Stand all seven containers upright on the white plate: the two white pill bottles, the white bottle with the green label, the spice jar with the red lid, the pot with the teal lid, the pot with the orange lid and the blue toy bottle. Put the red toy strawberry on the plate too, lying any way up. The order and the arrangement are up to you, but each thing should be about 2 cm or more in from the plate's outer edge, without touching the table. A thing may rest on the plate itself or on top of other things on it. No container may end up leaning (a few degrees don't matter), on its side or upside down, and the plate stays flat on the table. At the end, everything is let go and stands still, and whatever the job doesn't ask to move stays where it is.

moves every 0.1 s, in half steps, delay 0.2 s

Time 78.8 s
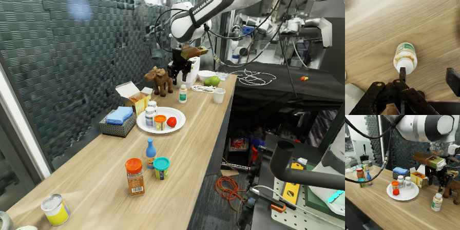C531 R507587470501600503426503433056e588483388

R517490514491496502500
R513492513491496502500
R512492511491496502500
R510492511492496500500
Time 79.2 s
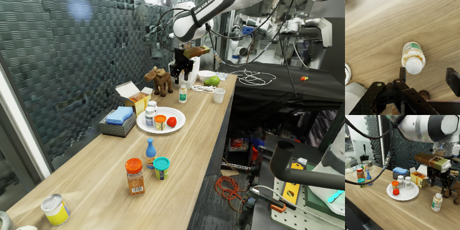C531 R510587473501600503426503433056e589483389

R510494511492496500500
R506494508491496502500
R503496503489496502500
R502496500489496502500
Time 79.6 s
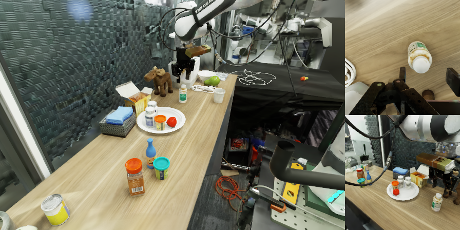C531 R512586475501600503426503433056e589483389

R499496498491496502500
R497496497491496502500
R497496497491496502500
R498498500492496500500
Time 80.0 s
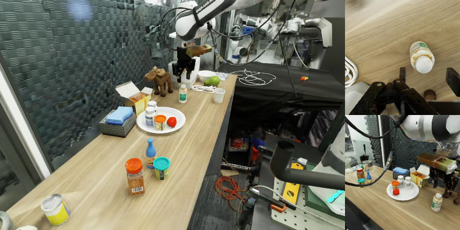C531 R512586475501600503426502432056e590483389

R496500501494498501500
R493504503
R494504501
R496504499
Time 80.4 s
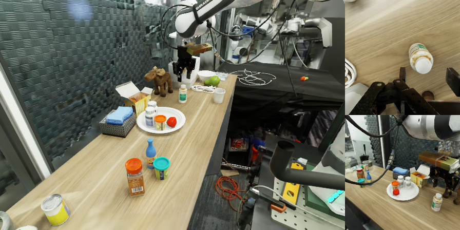C531 R513585475500600499427500431056e590484390

hold
hold
hold
hold
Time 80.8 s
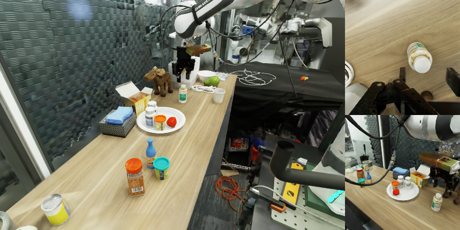C531 R512586475500600499427499431056e589485391

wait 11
R502512499
R504522499
R504530499
R502528500
R499528506
R496528509
R493532511
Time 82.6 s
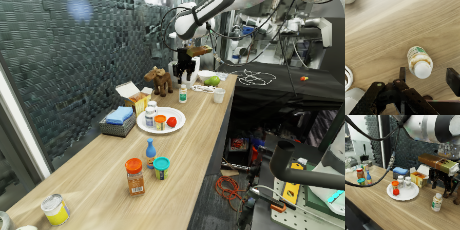C531 R513588473501600497427499431056e589485391

R491534512505500503500
R491536512505500503500
R490532514505500503500
R490526514505500503500
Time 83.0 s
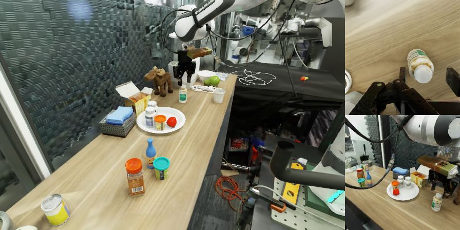C531 R513591473502600497427499431056e589485391

R490520514505500503500
R490516514505500503500
R492514515505500503500
R492514515505500503500
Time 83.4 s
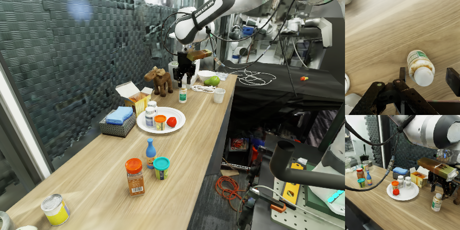C531 R513592473501600497427499431056e589486392

R493514513
R496510509
R499506506
R501500504502500499460
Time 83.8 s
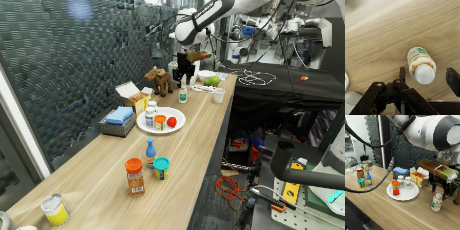C531 R512594474500600498427499431056e589486392

R501498502502500499460
R501496502502500499460
R502498500500500498460
R502498500500500498465
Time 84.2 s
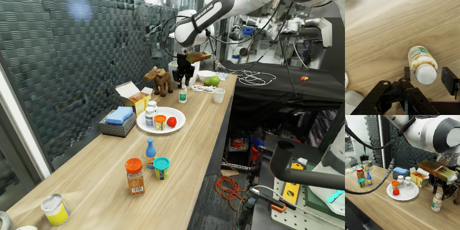C531 R512594475500600499428499431031e588487392

R500498498500500500472
R500498498500500500473
R500498498500500500473
hold
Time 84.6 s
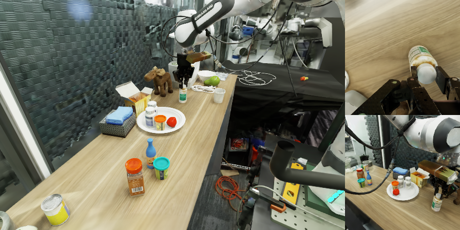C531 R512594475500600499428500431027e589486392

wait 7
R500480498
R500464498
R497438493
R495420486
R490412471497496497490
R483410461497492497490
R472422446497482497490
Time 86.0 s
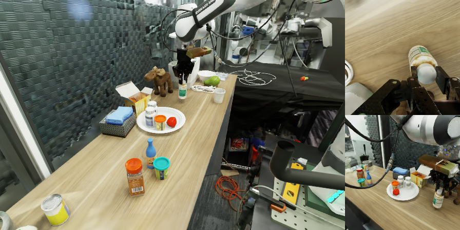C531 R511583474500600501428501430027e590483389

R464434436494474499490
R459452429494464499490
R458464426495458497490
R459476422495456497490
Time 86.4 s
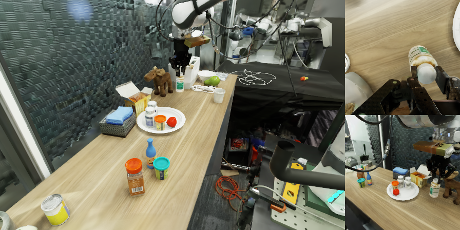C531 R505573466499600501437500423027e590480385

R461484421497454497490
R462488419497452497490
R464490419497452497490
R467490424499454496490
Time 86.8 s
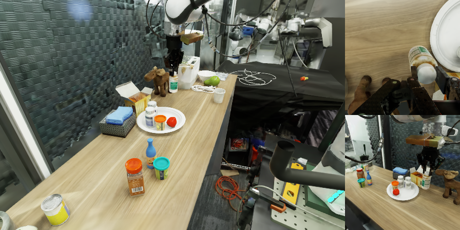C531 R497571456499600500452500412027e589478382

R472490434499458496490
R478492444499464496490
R492492463497474497490
R497492470497482497490
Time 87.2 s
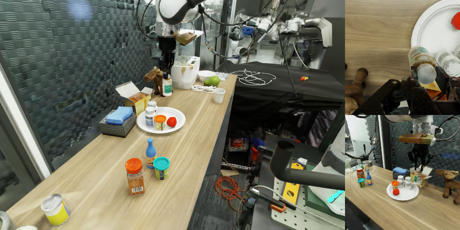C531 R491570446499600501470501405027e588477379

R498492475497486497490
R498492475499488498490
R496494472499490498490
R496494474499490498490
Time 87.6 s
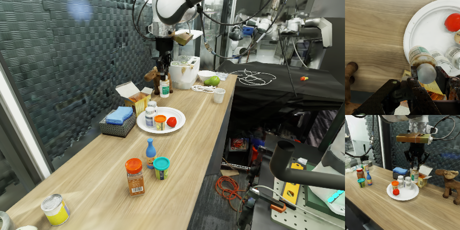C531 R489570443499600500475500403027e588477378

R497494477499492498490
R497492479499492498490
R498492481499492498490
R502492484499492498490
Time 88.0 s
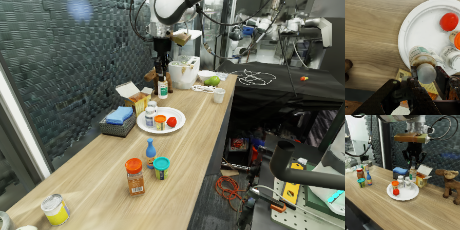C531 R487570439499600500477500403027e587477377

R505494489499494498490
R506494493499494498490
R508494494499496498490
R508494494499496498490
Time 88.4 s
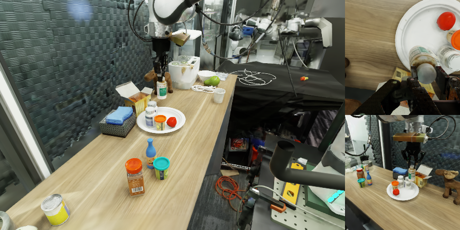C531 R486570438499600500478500402027e587477377

R508494494499496498490
R507494496
R507496497
R504498501
R503500503
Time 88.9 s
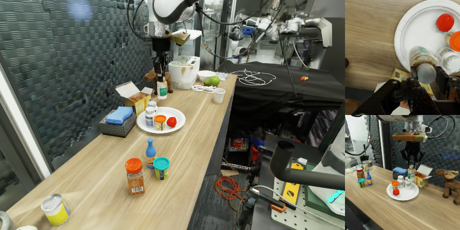C531 R487569437500600500480500402027e587477377

hold
hold
hold
hold
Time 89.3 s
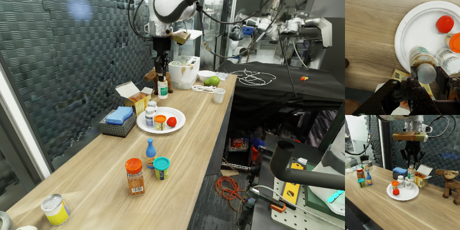C531 R487569438500600500480500402027e588476377

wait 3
R496526499
R495548497
R493570496
R484584500
R481566504
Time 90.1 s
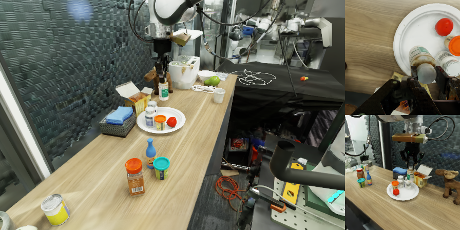C531 R489573436502600499481499402027e587477378

R480562506
R480554506
R482550506
R482538506503504503490
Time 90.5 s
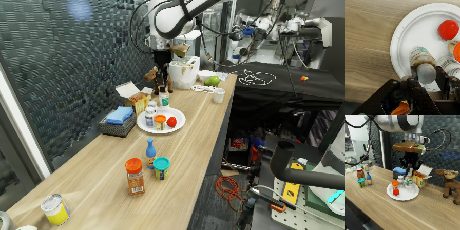C531 R488583436502600498482498402027e586479380

R484534508503504503490
R484530508503504505490
R482530508505504505490
R484530508505504505490
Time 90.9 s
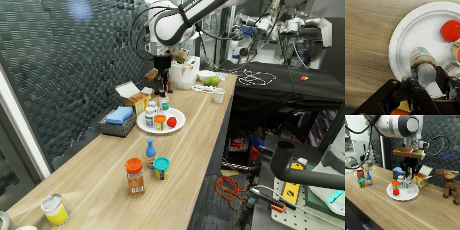C531 R488587436503600498482498402027e585480381

R486530509503504503490
R486530509503504503490
R486530509503506503490
R485524511505506505490
